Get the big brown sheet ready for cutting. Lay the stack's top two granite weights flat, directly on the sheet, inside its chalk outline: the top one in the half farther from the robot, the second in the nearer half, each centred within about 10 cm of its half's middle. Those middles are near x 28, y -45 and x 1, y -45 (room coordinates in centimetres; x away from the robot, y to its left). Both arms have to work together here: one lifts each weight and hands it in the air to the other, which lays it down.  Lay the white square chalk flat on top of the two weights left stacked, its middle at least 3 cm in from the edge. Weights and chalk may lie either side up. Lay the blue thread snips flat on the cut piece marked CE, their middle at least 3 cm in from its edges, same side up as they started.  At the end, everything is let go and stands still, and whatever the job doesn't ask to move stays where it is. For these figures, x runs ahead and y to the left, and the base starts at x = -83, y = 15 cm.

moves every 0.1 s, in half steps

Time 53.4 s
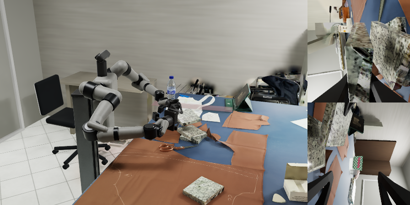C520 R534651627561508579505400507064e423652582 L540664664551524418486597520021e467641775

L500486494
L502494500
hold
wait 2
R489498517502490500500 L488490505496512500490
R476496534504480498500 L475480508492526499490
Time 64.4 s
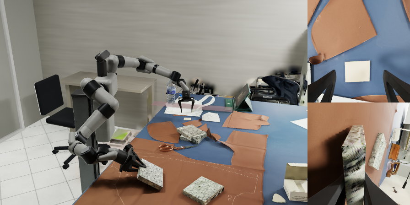C520 R489680541586550500550414497021e397677604 L553681713502594465400504507064e473610770

R502512496 L504508520513486515500
R502516496 L504500504504496504500
R502514496496500504514
R502512496 L500500504
R500512496498500506524 L500500506
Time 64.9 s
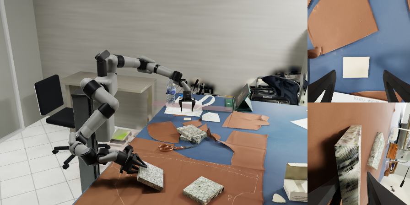C520 R490680541588548499548412498035e398677605 L553681714499595468400500503064e475610767

R498514498498500506513 L500502506
R498516498499500508529 L500502504
R498516498499500508523
R498516498499500508535
R498512498500500506524
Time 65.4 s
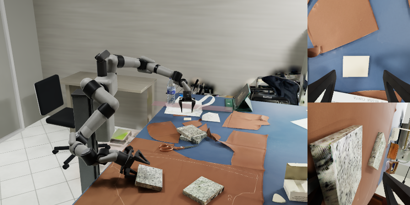C520 R490681541587549499549413498083e398677605 L553681714499595469400500503064e475610767

R488508499500498504512
R476504498
R468500498
R468496498
R470496498
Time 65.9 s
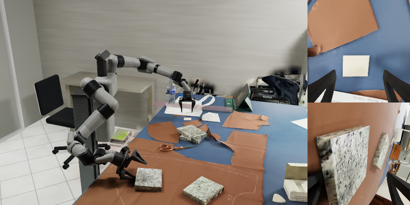C520 R485682541586551500551414500090e395677605 L553681714499595469400500503064e475610767

R468498498
R476480498
R482474499
R488468499
R494484500e506502502
